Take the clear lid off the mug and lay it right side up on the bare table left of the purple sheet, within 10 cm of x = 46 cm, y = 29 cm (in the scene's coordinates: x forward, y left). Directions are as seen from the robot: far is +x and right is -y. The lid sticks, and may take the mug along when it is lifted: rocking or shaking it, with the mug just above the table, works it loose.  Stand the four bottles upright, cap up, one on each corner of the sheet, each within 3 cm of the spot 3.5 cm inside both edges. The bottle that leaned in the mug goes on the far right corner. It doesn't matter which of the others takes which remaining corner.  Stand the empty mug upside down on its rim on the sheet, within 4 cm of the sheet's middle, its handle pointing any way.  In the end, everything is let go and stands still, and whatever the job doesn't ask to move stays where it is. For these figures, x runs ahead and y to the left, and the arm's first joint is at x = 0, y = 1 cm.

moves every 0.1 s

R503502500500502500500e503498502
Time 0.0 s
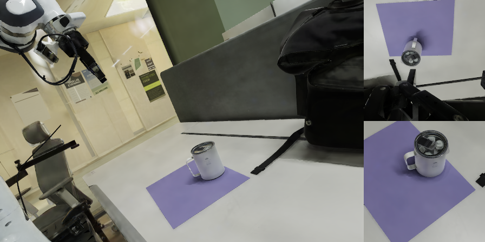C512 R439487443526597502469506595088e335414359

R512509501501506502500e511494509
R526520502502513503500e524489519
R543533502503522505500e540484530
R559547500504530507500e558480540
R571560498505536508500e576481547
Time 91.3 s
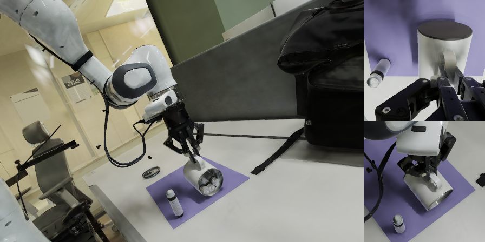C512 R484566411504599491592500538015e406419385

R495490494
R498492495
R500496497
R501499498
R501501499
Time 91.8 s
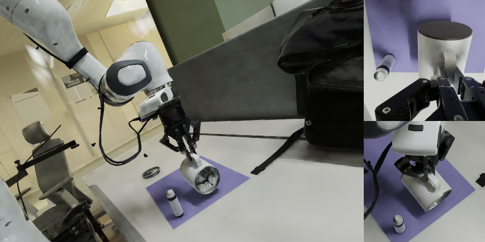C512 R483563410504599491592500539015e403417383

R501502500
R502502501
R502502502
R502502502
R502502502
R502502502
R502502501
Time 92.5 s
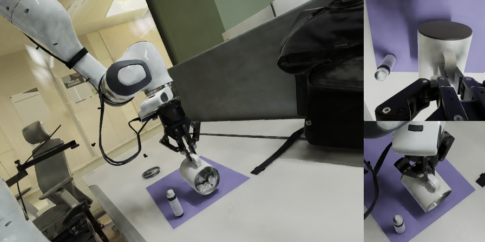C512 R483563410504599490592500539015e403417384

R502502501
R502502501
R502502501
R502501501
hold
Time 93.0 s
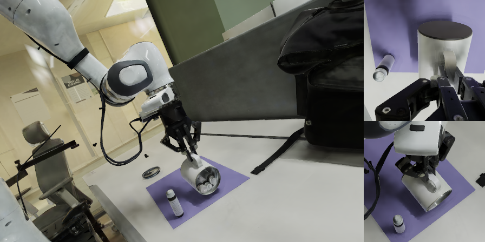C512 R483564410504599490592500539015e403417384

hold
hold
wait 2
R499502503497500498490
R499504506494500497490
R499507511489500495490
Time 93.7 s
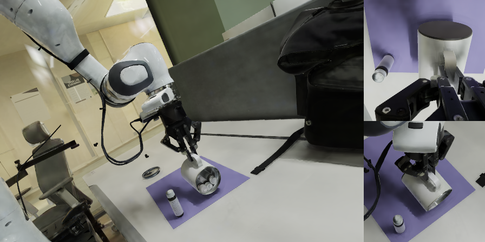C512 R483564411505599488592501539015e404418385

R499511515486500494490
R500512512488500494490
R502513508492501496490
R504509501496501497490
R506505496498501498490
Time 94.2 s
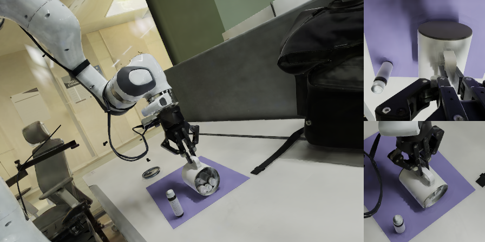C512 R482568416508597478592501539015e405420391

R506502495
R504501496
R503501497496500497514
R502501497494499496509
R501501497491500496509
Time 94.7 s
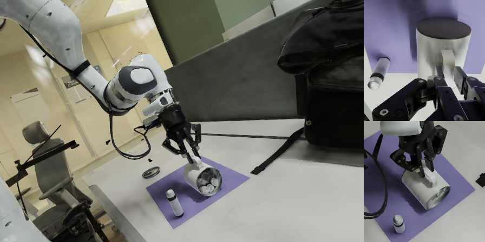C512 R484567414511596474592500539024e405420392

R500502497490500496500
R500503495485500494500
R501505492481500492500
R502506491478500491500
R503508491477500490500
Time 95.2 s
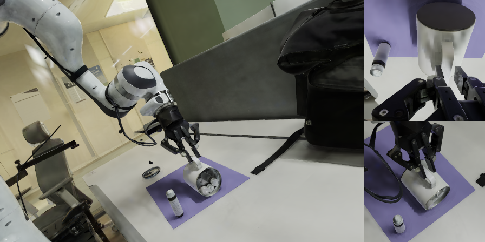C512 R484565412519587455592501539023e404422397

R504508491476500489500
R505508490476500489500
R506508490475500489500
R507508489475500489500
R507508490475499489500
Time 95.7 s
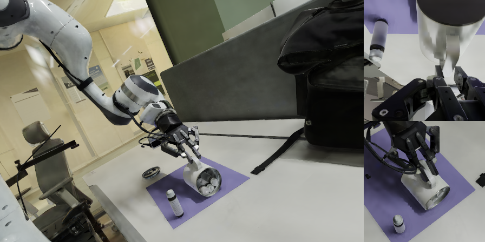C512 R485564409528568433592500538023e405427407

R507509490475499490500
R507509491477499491500
R507510491479499491500
R506510494486498494500
R505510495492498497500e502520519
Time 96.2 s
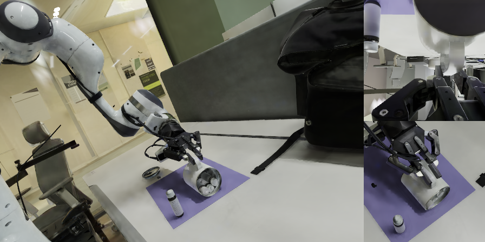C512 R486564406534543417592500538023e407437419

R504509496496499499500e500512512
R502507496
R500507497
R497509497
R497509498500499501476
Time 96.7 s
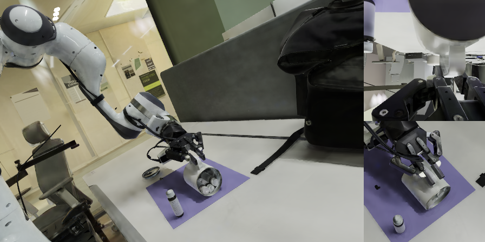C512 R488565405536540416592500539022e406440421

R497507499500499501476
R498505500500499501479
R499504500501500501485
R499504500501500501485
R499504500501500501485
R499504500
R499504500
R499504500
R499504500
R499504500
R499504500
R499504500
R499504500
R499504500
R499504500
R499504500
R499504500
R499504500
R499504500
R499504500
R499504500
R499504500
R500501497504500502490
R501499494507500503490
R503497490512500505490
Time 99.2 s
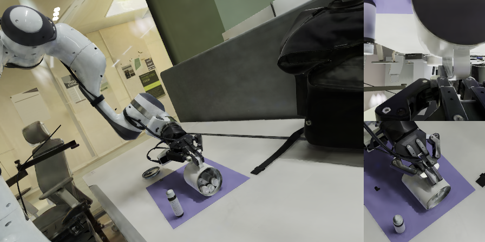C512 R488565405536542416592500539015e407439421

R504496486515500507490
R503495486513500507490
R502495485513500506490
R501496487511500506490
R500496488511500506490e495481479
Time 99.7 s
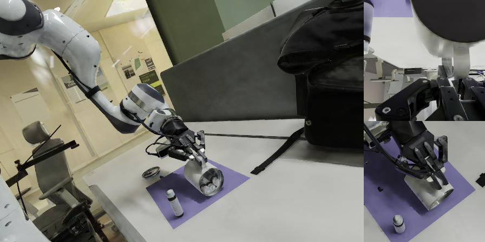C512 R490565402533555423592499539015e407433414

R500496488511499506490
R500496488511500506490
R498496489509500505490
R497496492506500504490
R496495494503500503490
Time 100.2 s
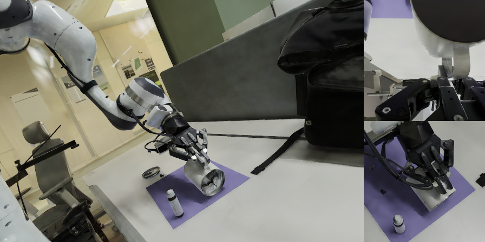C512 R491565399531564430592499539015e406429409

R495495496
R495495497
R495495497
R495495497
R495495497
R495495497
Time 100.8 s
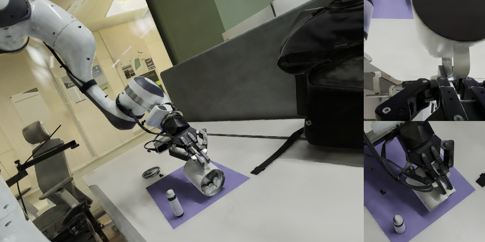C512 R491565399530566431592500540015e406429408

R496495497
R497495498
R500495499
R501495500
R503495501
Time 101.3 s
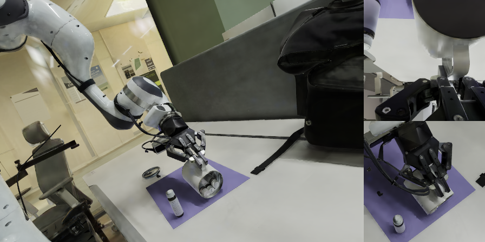C512 R489565398529566431592501540015e406428407

R503495501
R503495501
R503495501
R503496500
R503497500
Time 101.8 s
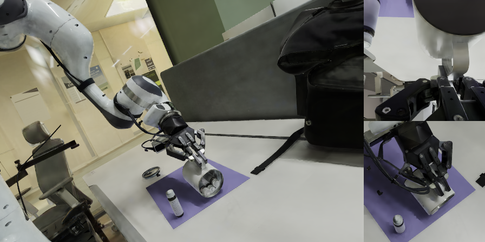C512 R489565398529566431592501539015e405427407

R503499500
R502500501
R502500501
R502501501
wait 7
R501501500502500501490
R501501500505500502490
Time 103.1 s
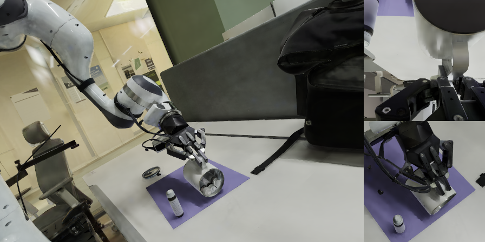C512 R490564398529566431592501539015e406427407

R501501500508500503490
R500502501511500504490
R498501501513501505490
R495499501514501505490
R493498501515501505490
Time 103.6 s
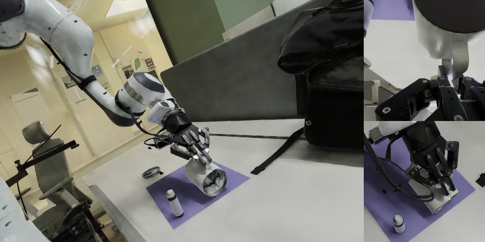C512 R492566398527573437592501540015e407427404

R490498502515501506490
R489498502515501506490
R489498503515501506490
R489498503515501505490
R489498503515501505490
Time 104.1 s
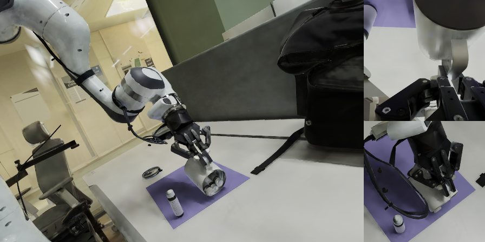C512 R492566398522582447592501540015e407424399

R490497503515501505490
R490497503514501505490
R491496503511501503490
R491497503508501502490
R490498504506501501490
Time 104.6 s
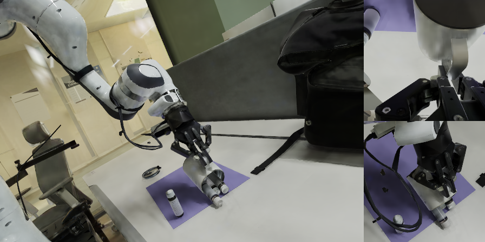C512 R492566397518587454592502540015e407422395

R490498505506501500490
R491498504505501500490
R492498502504501500490
R495497500
R497498500
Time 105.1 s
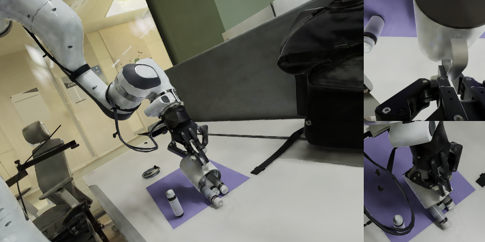C512 R490565399518589458592500539015e405421394

hold
hold
R501502500
R501502500
R501502500
